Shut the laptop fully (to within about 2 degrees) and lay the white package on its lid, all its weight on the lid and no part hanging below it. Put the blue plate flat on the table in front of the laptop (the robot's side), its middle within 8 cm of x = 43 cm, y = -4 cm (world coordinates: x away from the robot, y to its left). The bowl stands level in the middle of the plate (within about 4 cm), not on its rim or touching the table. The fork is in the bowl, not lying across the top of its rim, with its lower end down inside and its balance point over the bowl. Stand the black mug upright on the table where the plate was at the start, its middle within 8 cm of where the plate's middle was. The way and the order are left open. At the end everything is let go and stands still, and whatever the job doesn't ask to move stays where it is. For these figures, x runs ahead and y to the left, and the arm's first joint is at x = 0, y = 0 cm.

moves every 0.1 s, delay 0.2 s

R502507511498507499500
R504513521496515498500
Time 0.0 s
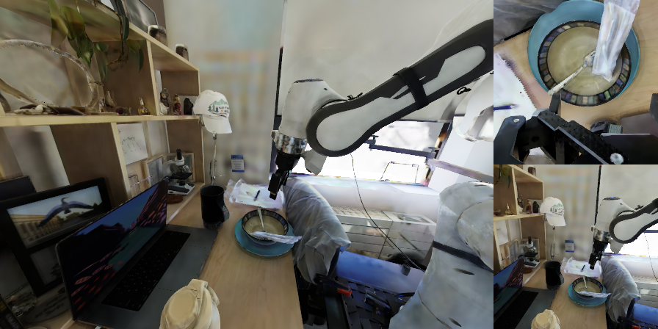C518 R529567374494597524448518417088e623461293

R506523538493526496500
R505529551490534495500
R504534560487540495500
R502537564485543495500
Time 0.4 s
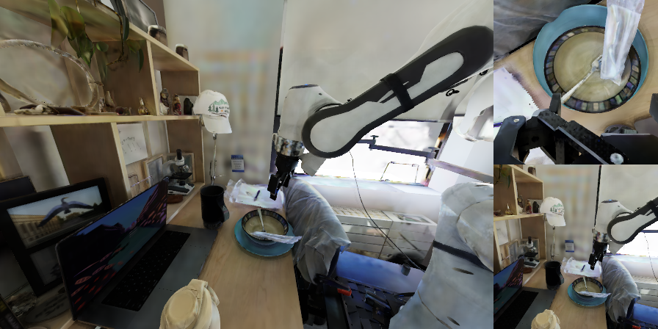C518 R532571380499598521433515427088e616460298

R501539566485544496500
R500539567485544497500
R500539566485544499500
R500538566485544500500
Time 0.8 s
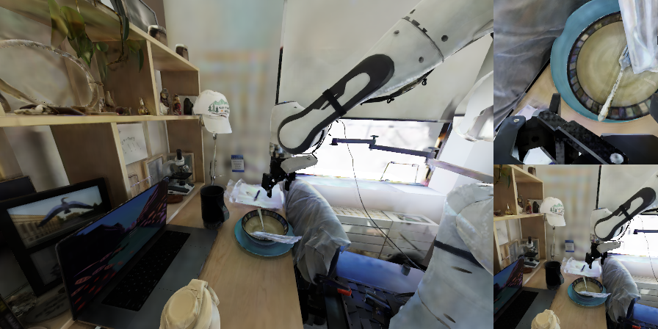C518 R535582397507600505409508460088e599461313

R500537565486544502500
R500536565486544503500
R499533560488540504500
R499529556489537504500
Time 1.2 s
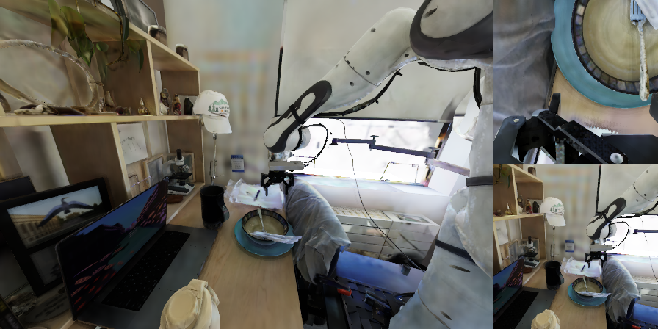C518 R538594415502599489400502502088e585467330

R496519538492525503500
R494509523495515501500
R492501511496508500500
R491495504497504500500
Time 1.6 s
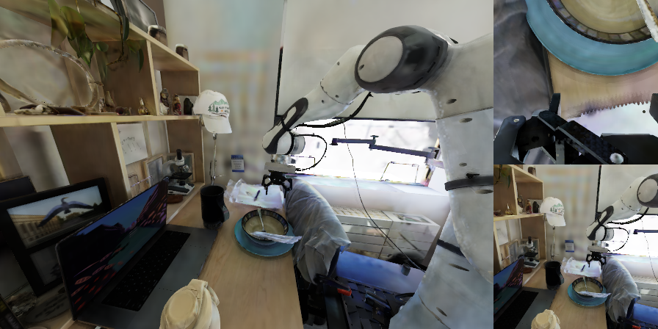C518 R540602428494598482405500530088e579475341

R492494502498503501500
R493494501498503501500
R495496501
R497499500
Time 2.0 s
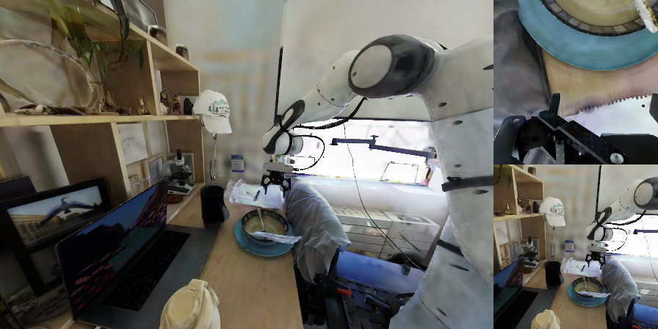C518 R538602428493598481406500533088e578476343

hold
hold
hold
hold
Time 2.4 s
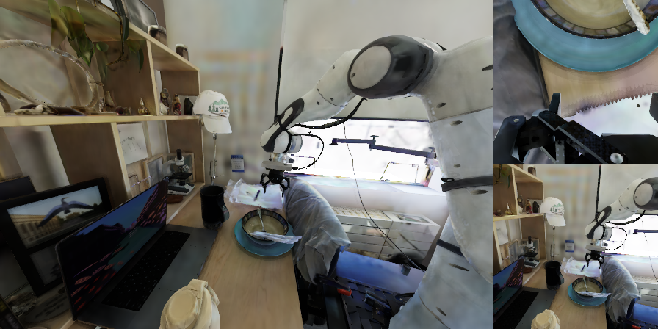C518 R537601428493598480406500534088e578476343

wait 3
R500515500503499499500
R498532498506499498500
R497551498509499497500
R497565496512499496500
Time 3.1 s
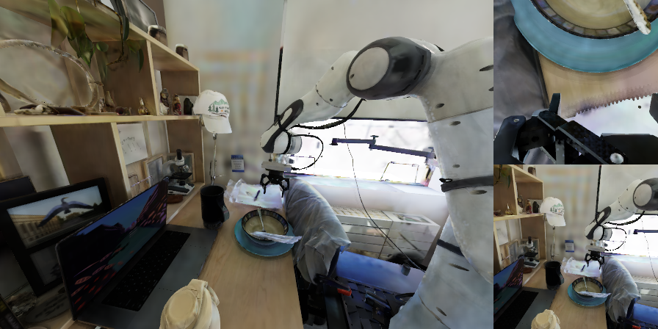C518 R537603429493598481406500534088e576478344

R498562494510499497500
R500553494507499498500
R499536492505499499500
R497524491504500500500
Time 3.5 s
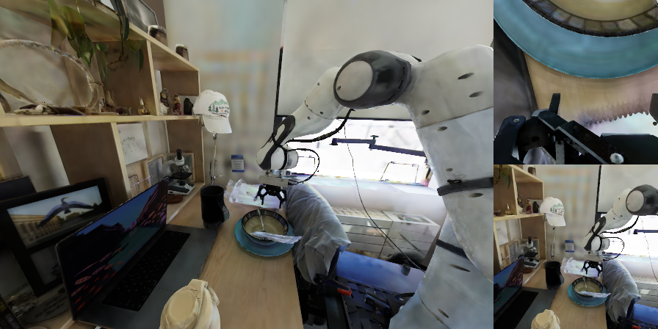C518 R536621427498599488406502533088e571482347

R494512485503500501500
R492505479503500502500
R488501468503500502500
R487499458503500502500
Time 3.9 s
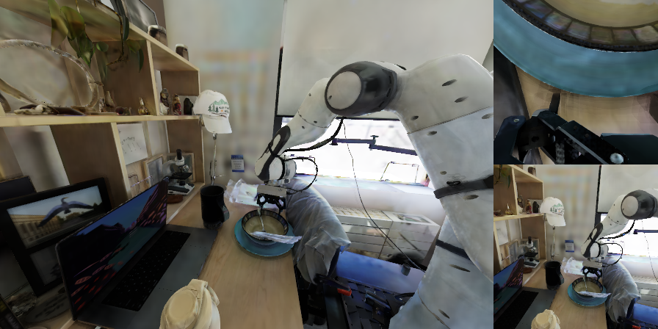C518 R535627425499599489406503533088e568485348

R484497446
R482495438
R482494435
R483493435
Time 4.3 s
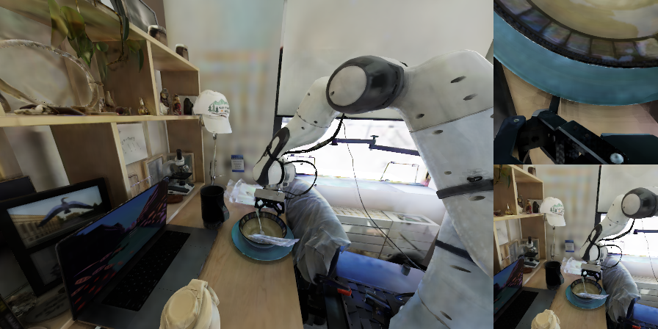C518 R531629416499600491406502533088e567483344

R485493436
R487493437
R488493438
R488492439
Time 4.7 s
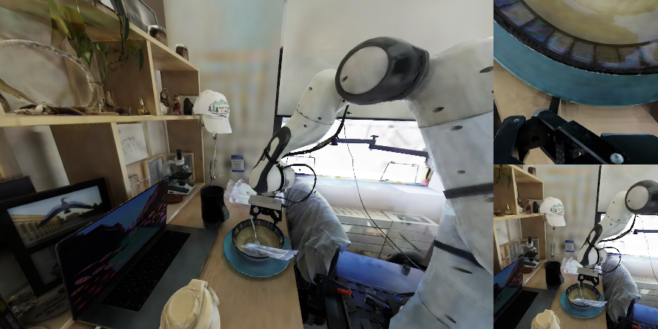C518 R524629401499600491406502533088e566479338

R488493440
R488493441
R490493446
R493493451
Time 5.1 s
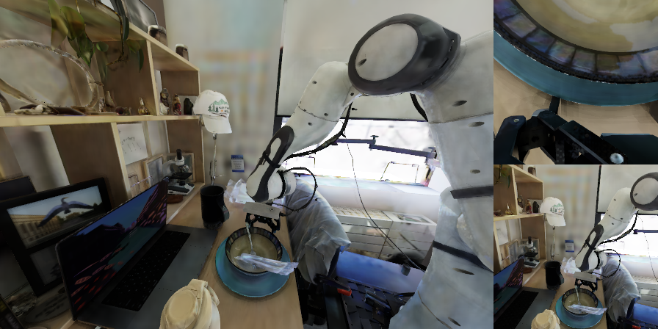C518 R520629388499600491406502533088e566476332

R497493464
R501493475
R503493483
R504494487
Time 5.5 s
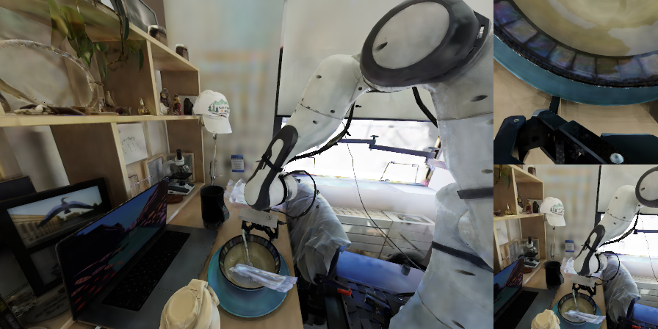C518 R517629378499600491406502534088e566475329

R504494488
R503494488
R503494488
R504495490
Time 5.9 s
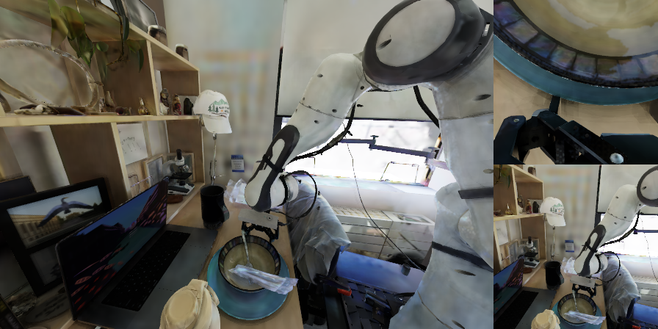C518 R517628378498600492406501534088e567474328

R503497493
R503498495
R502499498
hold
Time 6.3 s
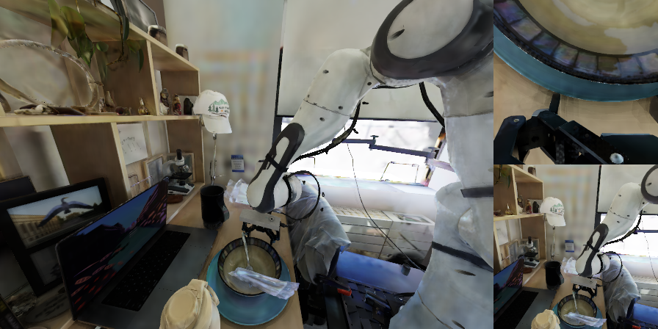C518 R517627375497600492406500533088e568473327

hold
hold
R500502501
R500502501
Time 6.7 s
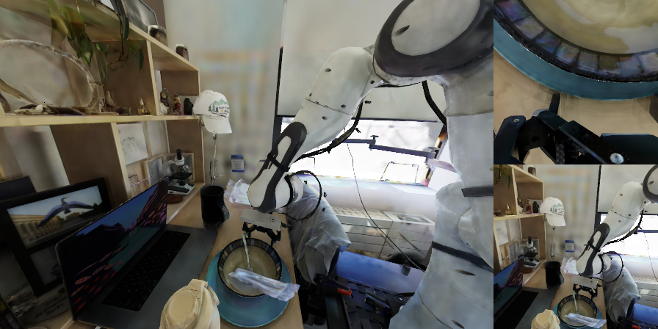C518 R518627375497600492406500533088e570471326

R500502501
R500501501
R500501501
R500501501
R500501501
R500501501
R500501501
R500501501
R500501501
R502487507
R504472512
R503449519
R503429523
R495415524499500499460
R487409522500499499460
R476411519500498499461
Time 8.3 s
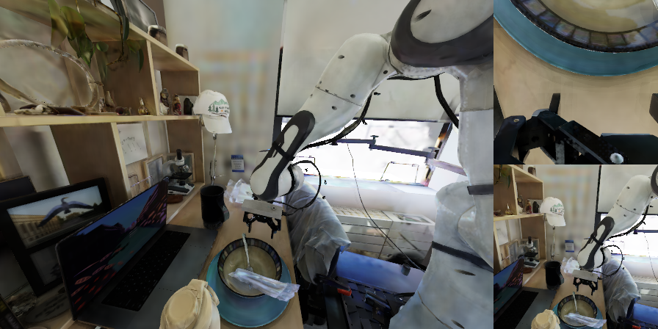C518 R517613381497600493405499531085e577468323

R468415517501497498472
R458424518501496498482
R449432520501495497492
R438446524502494496500
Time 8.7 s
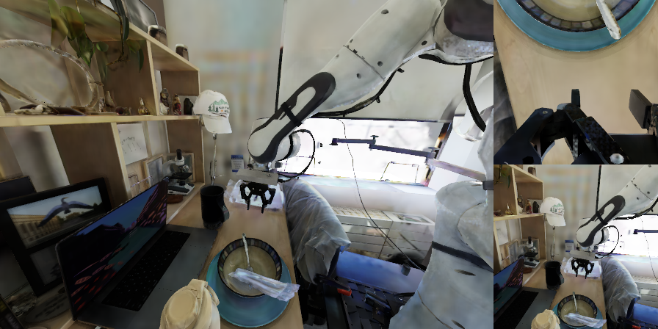C518 R509587386496600494403497526045e585464319

R429458529502493496500
R421476534503492495500
R416490537503491494500
R413501539503490494500
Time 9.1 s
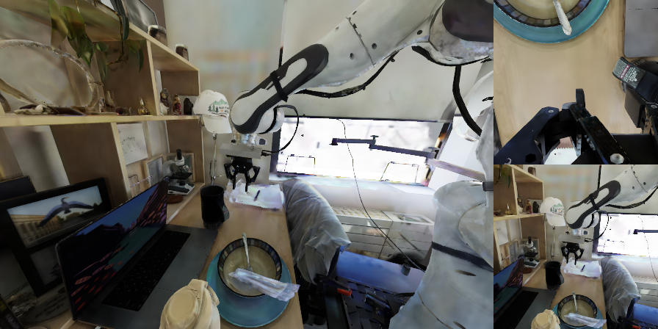C518 R490570391495600496402496518046e579466320

R411506541503489495500
R416506539503489495500
R423505537503490496500
R446503528502493496500
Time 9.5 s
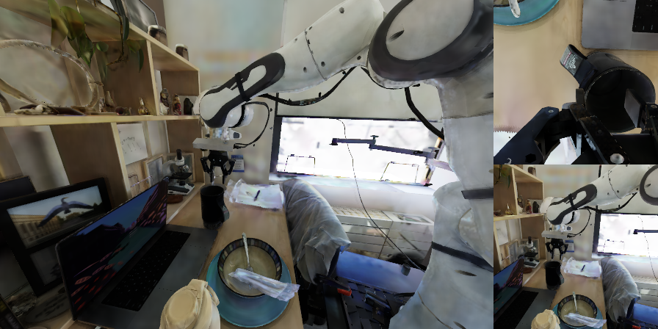C518 R467569400497600499400497508046e563477328

R467502520501496497500
R484500514500498498500
R493497509
R496495506
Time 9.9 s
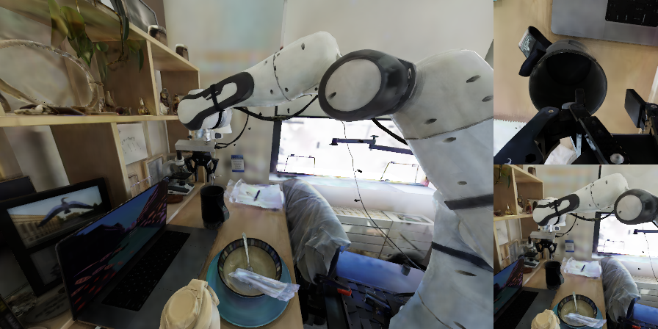C518 R454572405499600500400499503046e552489334

R497495503
R496496502
R496498502
R497499501
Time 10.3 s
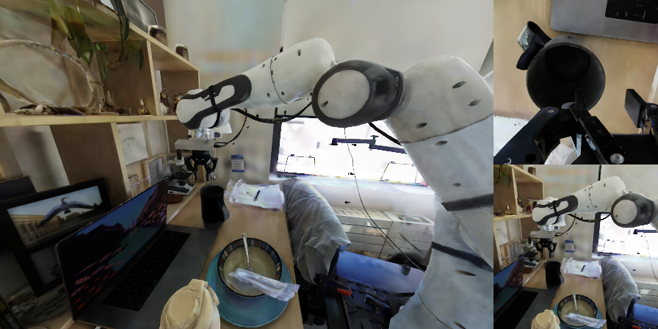C518 R454571406500600499400500503046e550491335

hold
hold
hold
hold
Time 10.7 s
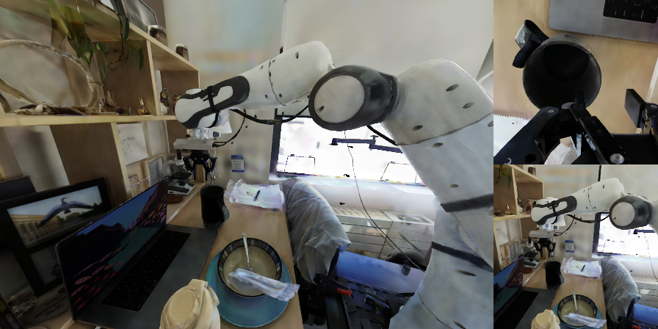C518 R453571407500600500400500502046e549492336

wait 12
R500513499
R499527499
R498541499
R494551501
R493549503
R493544504
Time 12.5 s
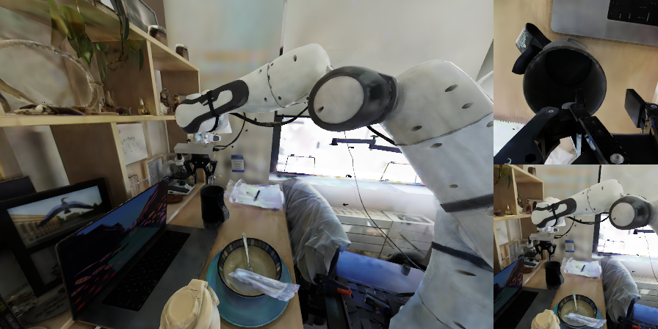C518 R454578406501600498400502502046e549493336

R494529504
R494516504
R494507504502500502460
R493503504502500502460
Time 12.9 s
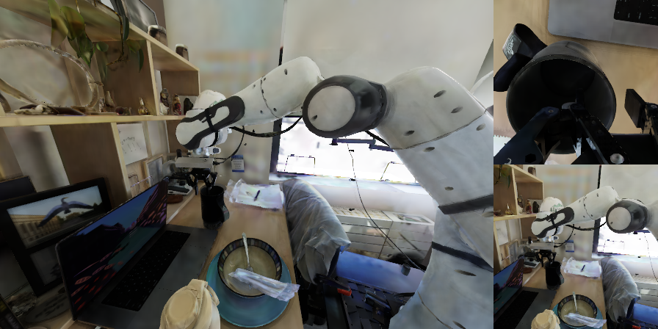C518 R454588406502600498400502502046e547496337

R493503504502500502460
R495503503502500502468
R496504502501500501478
R498504501500500500488
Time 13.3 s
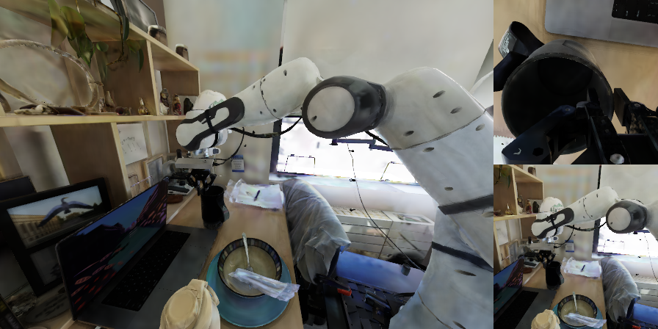C518 R453588406501600500400501502012e547496337

R499503500500500500493
R499503500500500500493
R499503500500500500493
R499503500
R499503500
R499503500
R499503500
R499503500
R499503500
R499503500
R499503500
R499503500
R499503500
R499503500
R499503500
R506490502
R513477504
R536475500
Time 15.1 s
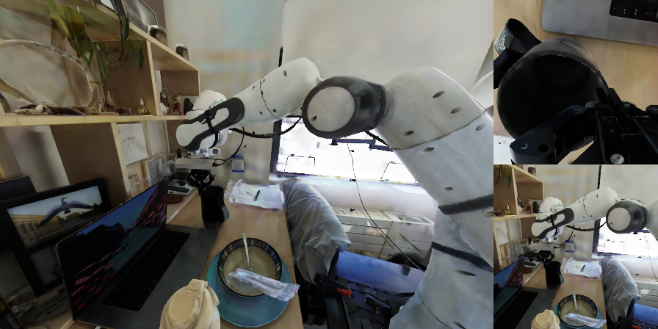C518 R452588407500600500400500502007e548495336

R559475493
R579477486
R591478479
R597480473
